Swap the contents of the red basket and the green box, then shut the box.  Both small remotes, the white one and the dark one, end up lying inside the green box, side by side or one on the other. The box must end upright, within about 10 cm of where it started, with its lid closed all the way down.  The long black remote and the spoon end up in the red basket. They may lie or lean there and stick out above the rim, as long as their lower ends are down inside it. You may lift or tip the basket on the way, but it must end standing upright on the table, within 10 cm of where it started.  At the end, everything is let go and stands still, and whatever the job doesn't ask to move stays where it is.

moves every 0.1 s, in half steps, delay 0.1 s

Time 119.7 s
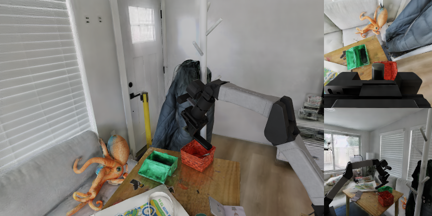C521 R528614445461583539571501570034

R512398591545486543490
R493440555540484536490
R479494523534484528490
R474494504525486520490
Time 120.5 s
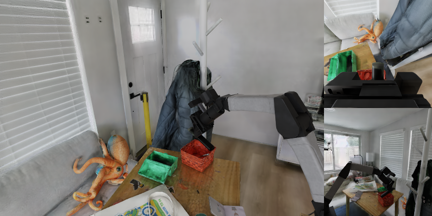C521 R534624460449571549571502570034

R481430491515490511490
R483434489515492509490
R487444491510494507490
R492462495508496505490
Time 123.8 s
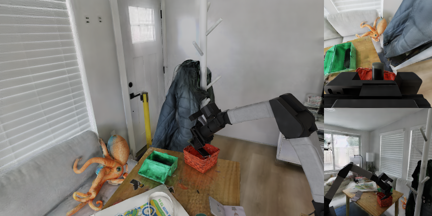C521 R533640456445569548567502574034

R491498513513500509490
R502486502508500505490
R512486493504500504490
R517484485
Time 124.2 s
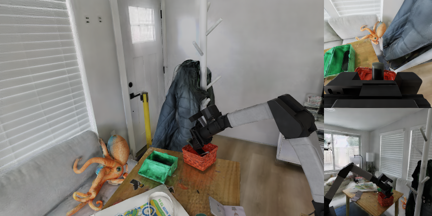C521 R532640457444566550567501574034

R521482479
R525482476
R525478476
R529480476
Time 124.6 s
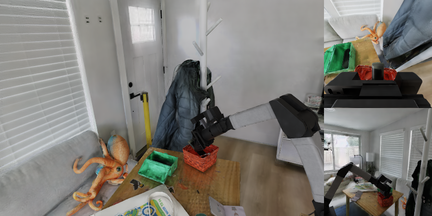C521 R534641455443565551567500574034

R525490480
R521500487
R515500491
R513500491
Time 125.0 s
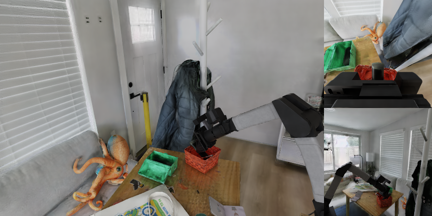C521 R535642453443564551567500574034

R514500493
R513500491
R514498493
R513500491
R513500491
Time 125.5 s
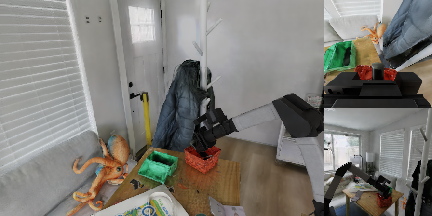C521 R535642453443564552567500574034

R514500493
R512500493
R508500496
R506500496
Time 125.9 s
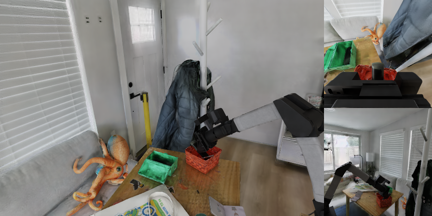C521 R536642453442563551567501574034

R506500496
R506500496
R504500496
R502500496
hold
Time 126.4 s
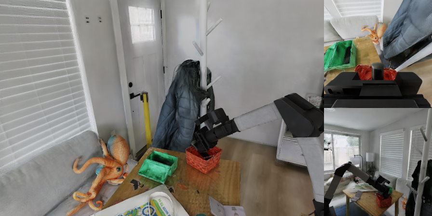C521 R537642452442564551567500575034

hold
hold
hold
hold
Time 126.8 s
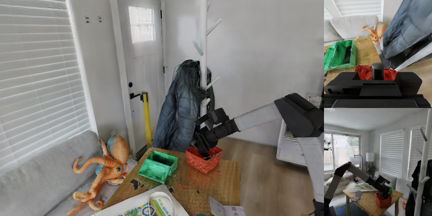C521 R537642452442564551567500575034

R500500500500502500514
R500500500500502500512
R498500500500500500510
R493490508
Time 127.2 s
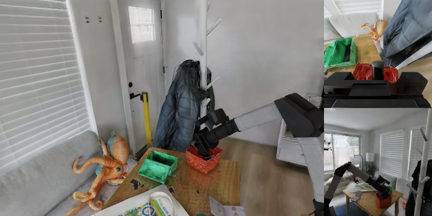C521 R538644450444567548567502575044

R489482515508500505500
R487482515508500505500
R487482515508500505500
R487482515508500505500
R489482515508500505500
R491408513506500506500
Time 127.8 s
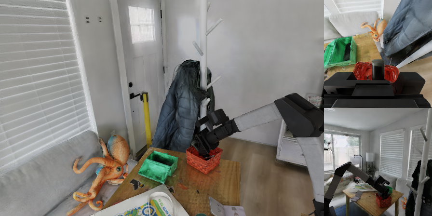C521 R538643451444566549567501575044

R495334508504500504500
R496302506
R502300496
R498360464498498496485
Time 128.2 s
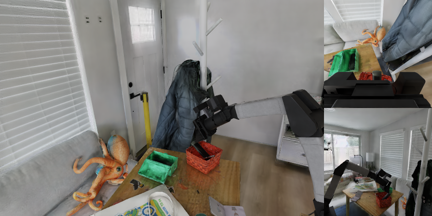C521 R534615457440558555567498575044

R490430440489496489485
R458510408485492483494
R421550381489488481508
R396570368497486484500
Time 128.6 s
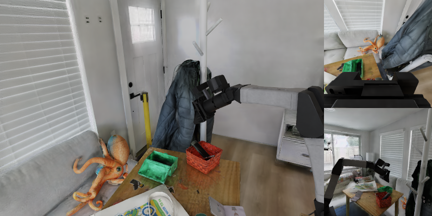C521 R527604449439557555564495577031

R390580371503486488500
R391558390512490493500
R392528410518494499500
R387506419520496503500
